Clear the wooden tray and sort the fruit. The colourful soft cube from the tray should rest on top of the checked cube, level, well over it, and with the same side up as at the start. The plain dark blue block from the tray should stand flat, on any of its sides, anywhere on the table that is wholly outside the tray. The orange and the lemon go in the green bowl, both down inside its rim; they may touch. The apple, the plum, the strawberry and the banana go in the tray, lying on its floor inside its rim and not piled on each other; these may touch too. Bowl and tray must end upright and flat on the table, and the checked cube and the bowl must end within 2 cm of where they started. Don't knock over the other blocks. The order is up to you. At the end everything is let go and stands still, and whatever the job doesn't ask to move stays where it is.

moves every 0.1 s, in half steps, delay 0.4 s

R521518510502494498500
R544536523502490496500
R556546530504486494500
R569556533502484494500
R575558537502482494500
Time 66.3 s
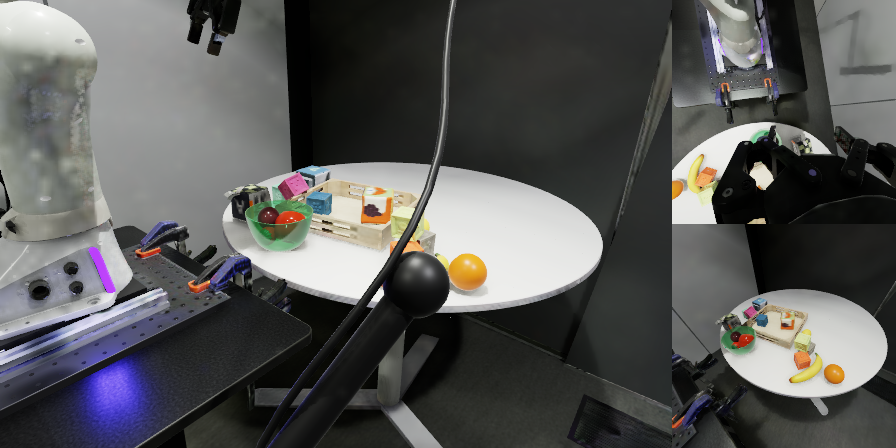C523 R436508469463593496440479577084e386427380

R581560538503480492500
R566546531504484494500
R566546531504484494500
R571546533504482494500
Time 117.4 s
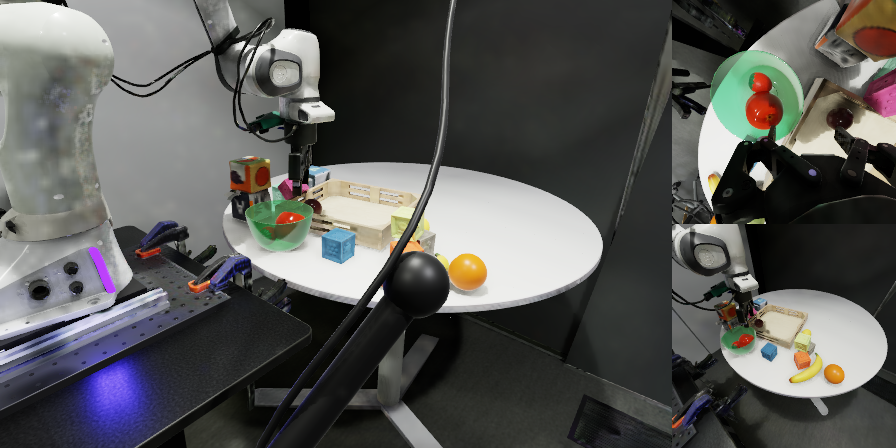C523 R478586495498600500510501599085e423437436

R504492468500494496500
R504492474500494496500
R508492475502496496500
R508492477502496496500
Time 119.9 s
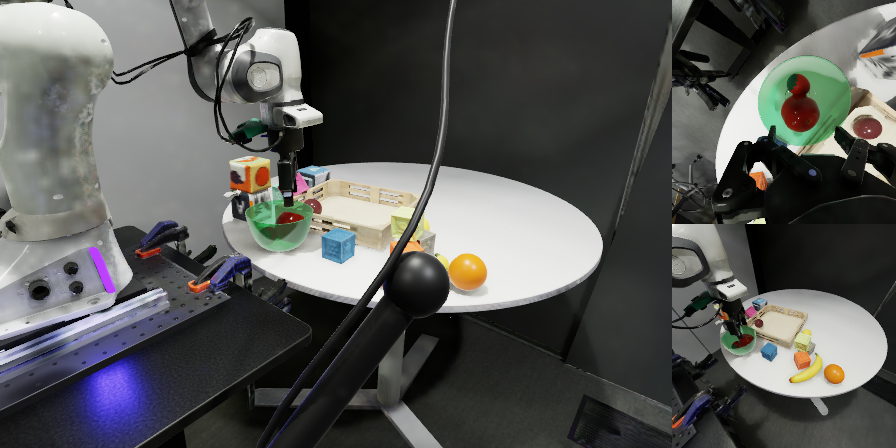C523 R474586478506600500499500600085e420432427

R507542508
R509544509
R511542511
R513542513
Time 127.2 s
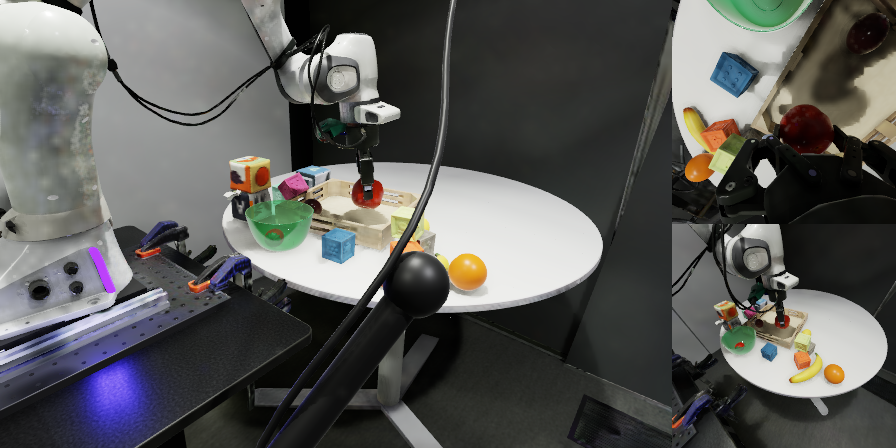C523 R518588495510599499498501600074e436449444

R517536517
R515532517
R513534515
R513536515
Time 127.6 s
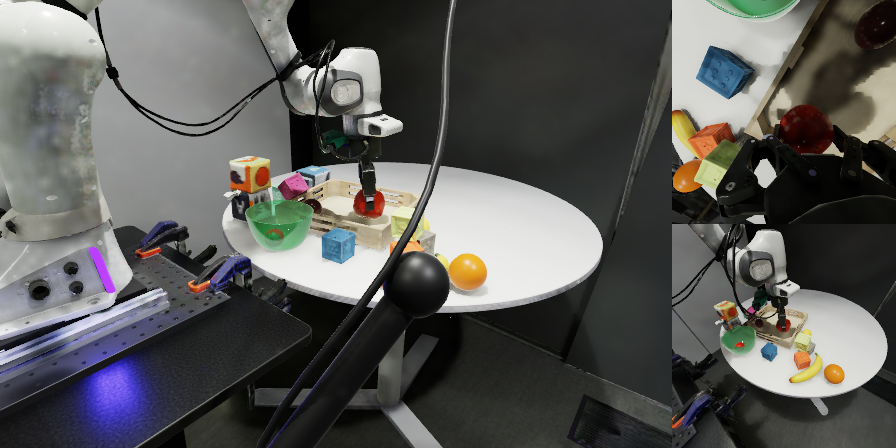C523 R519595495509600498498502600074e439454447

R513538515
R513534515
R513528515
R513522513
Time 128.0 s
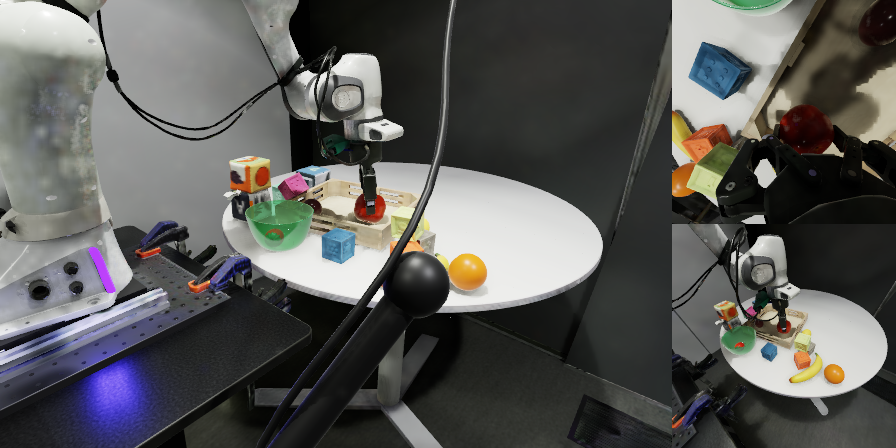C523 R520597496509600498498502600074e440456448

R513518513
R513516513
R511516511
R507514508
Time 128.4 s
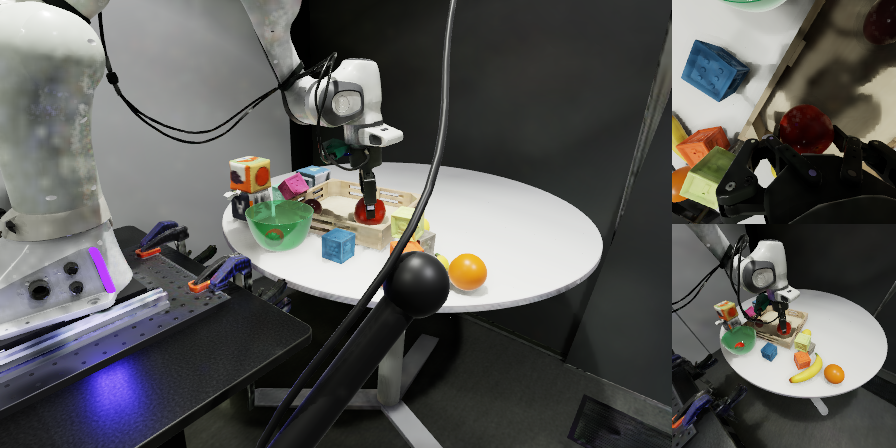C523 R520600496509600498498502600074e441457449

R502508504
hold
hold
hold
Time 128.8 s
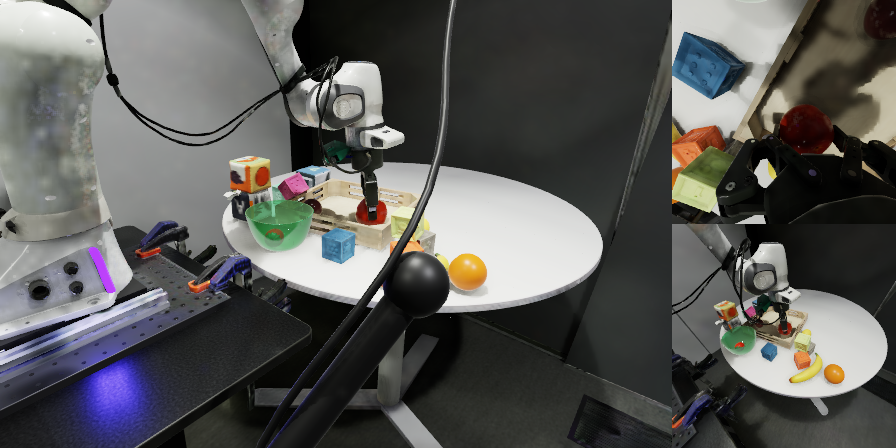C523 R521601497510600500498501600074e442459449

hold
hold
hold
hold
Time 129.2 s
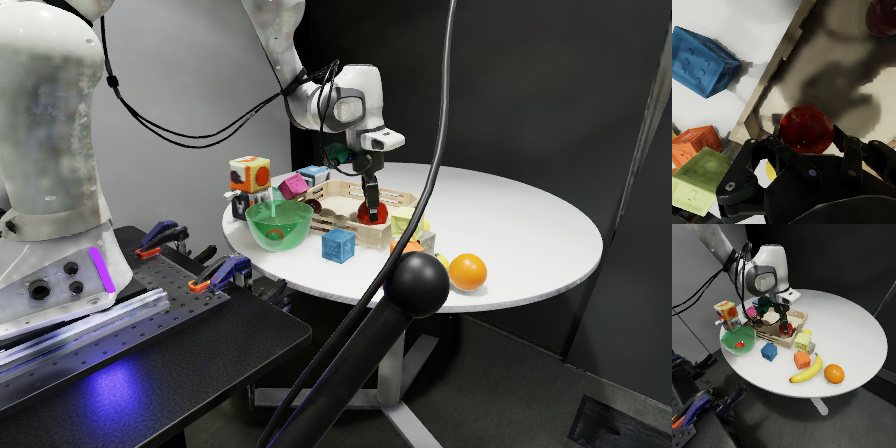C523 R521602498510599500497500600074e443460450

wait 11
R498496498500500500514
R500496500500500500511
R500496500500500500511
R500498500500500500510
R498476500
R498452498
R477428492500498500500
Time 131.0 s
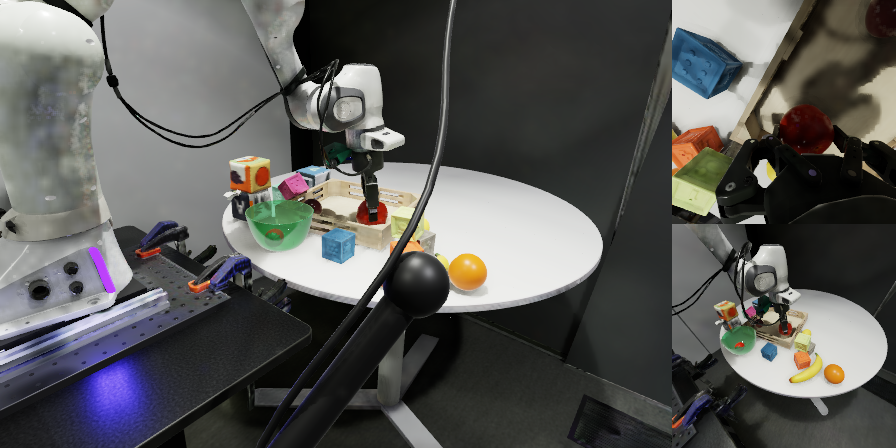C523 R521602498510599500497500600078e442459450

R456410481498494502500
R440428472494480504500
R431448467493468509500
R421474460491460509500
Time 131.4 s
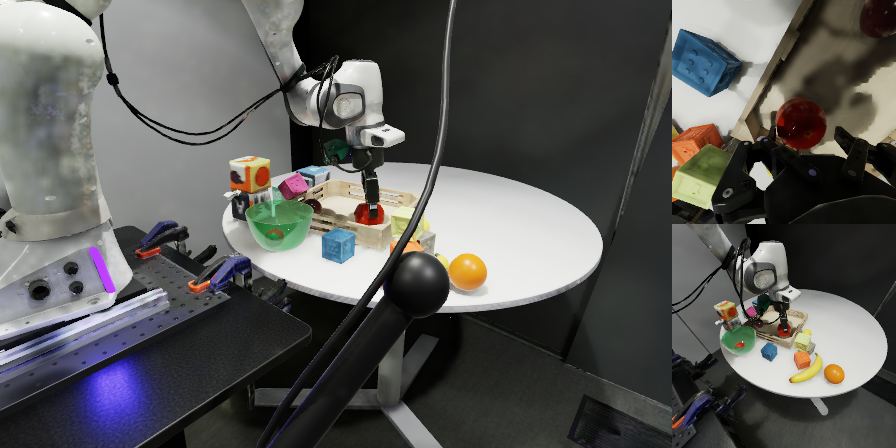C523 R521599498510599501498499600085e441457448

R413490456491458509500
R425498461492466507500
R423498464494466506500
R423494466494462506500
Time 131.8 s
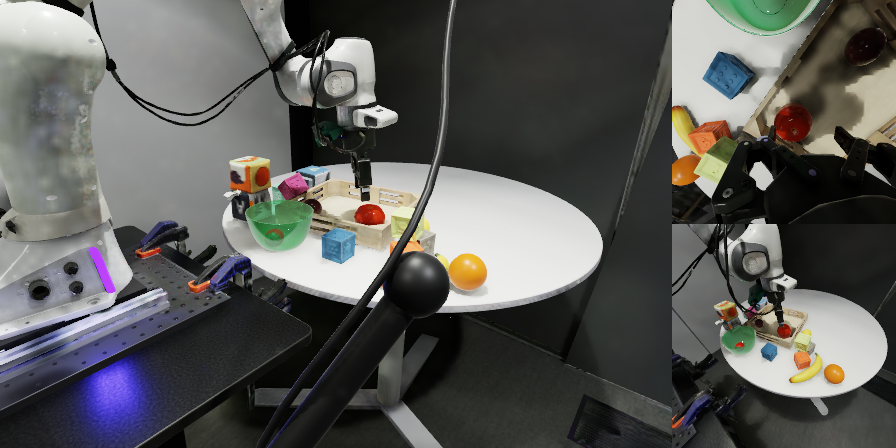C523 R514589496508600502488499599085e436449443

R438494471496468504500
R434492471496466504500
R430492469496464504500
R442492472498468502500
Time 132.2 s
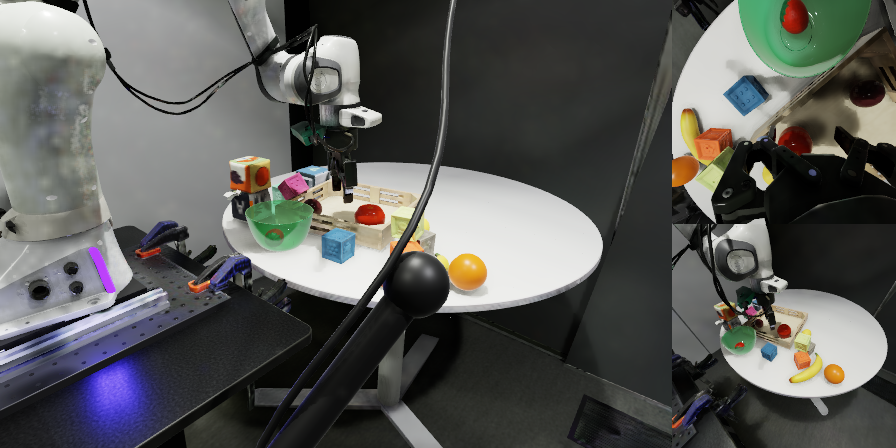C523 R501589491502600499470502595085e433443439

R438492471498466502500
R434492471498464504500
R446492474498470502500
R448492476498472502500
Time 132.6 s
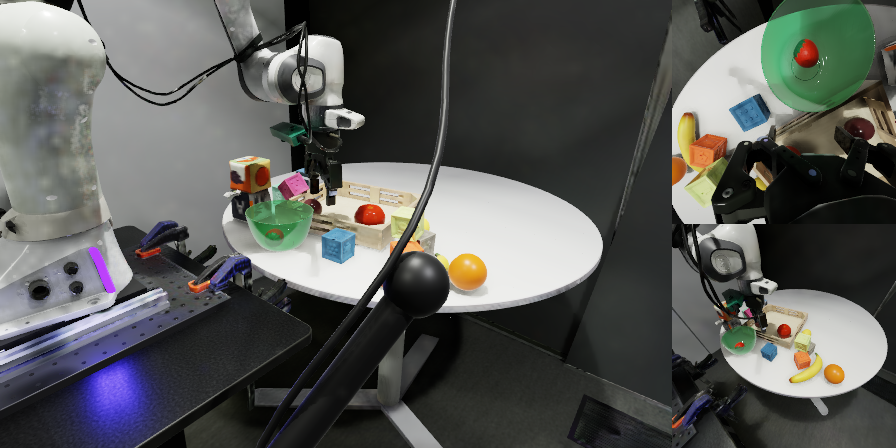C523 R490589487498600497454502589085e430440436

R456490479500474500500
R461490483500474500500
R469492486500478500500
R481492491500484498500
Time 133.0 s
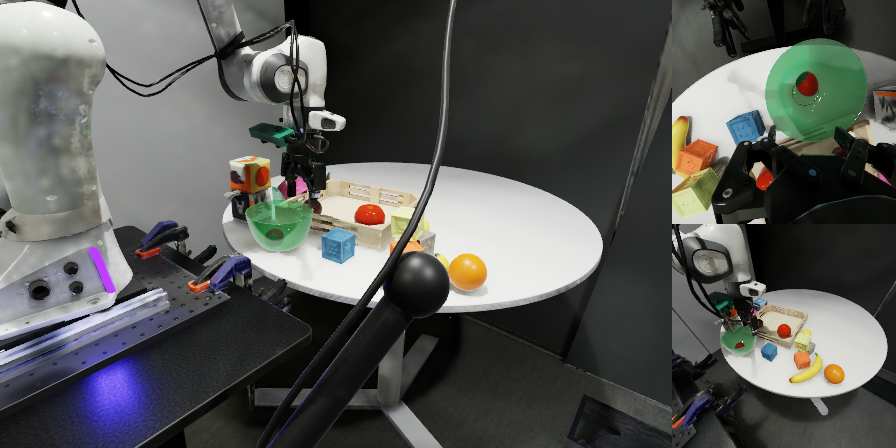C523 R478589482494600494441501580085e427436432

R488492495500486498500
R494494496502488498500
R494494498502488498500
R496494500502490498500
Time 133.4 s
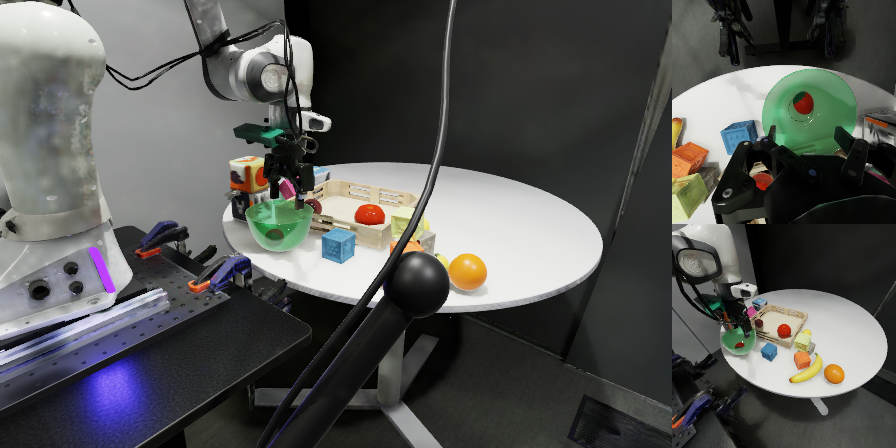C523 R470589479492599493431500573085e424434429

R496494500502490498500
R496494500502492498500
R500494502502494496500
R506494506502496496500
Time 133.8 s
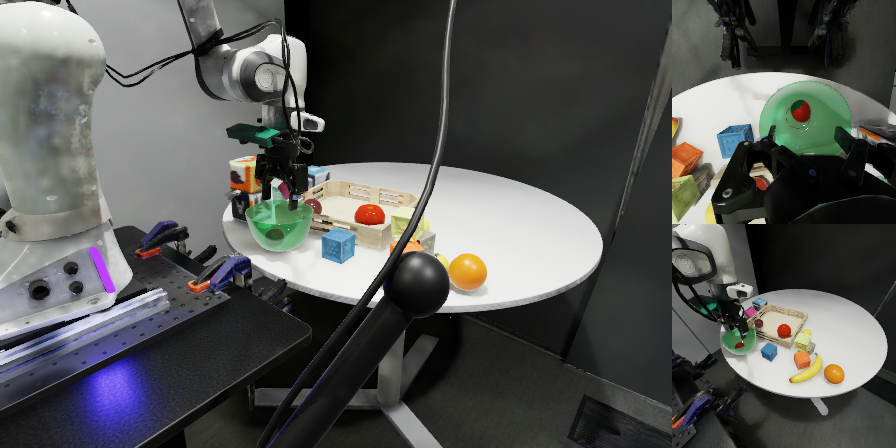C523 R467589477492599492427499569085e423433428

R513494507
R515494509
R517494509
R517494509
